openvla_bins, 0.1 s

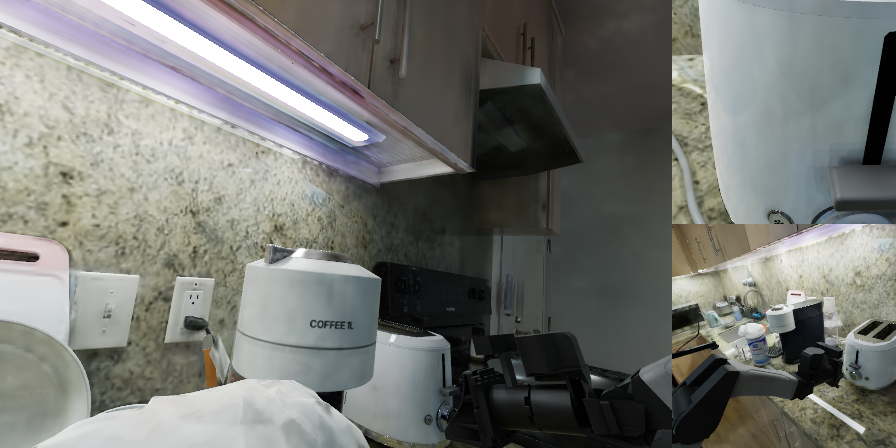R 187 340 525, -65 34 68, 75 18 63, 0. Camera 295, 11 -98 15

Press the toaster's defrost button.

125 128 129 128 128 128 0
